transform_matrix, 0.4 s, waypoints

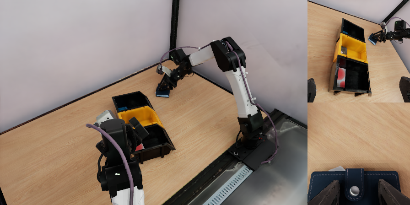R 528 -285 28, 52 46 -72, 66 -75 0, 43. L 204 169 256, 73 -57 -37, -33 -77 55, 93. Camera -245 431 796, 58 -50 -64, -65 -76 0
right matrix: 0.541 0.663 0.517 0.528 0.480 -0.748 0.458 -0.285 0.690 0.000 -0.723 0.028; gripper: 0.043
left matrix: 0.596 -0.329 0.733 0.204 0.280 -0.770 -0.573 0.169 0.753 0.546 -0.367 0.256; gripper: 0.093

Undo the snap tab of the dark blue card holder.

right matrix: 0.563 0.666 0.490 0.521 0.492 -0.746 0.449 -0.285 0.664 -0.012 -0.747 0.020; gripper: 0.022
left matrix: 0.595 -0.329 0.733 0.204 0.280 -0.770 -0.573 0.169 0.753 0.546 -0.366 0.256
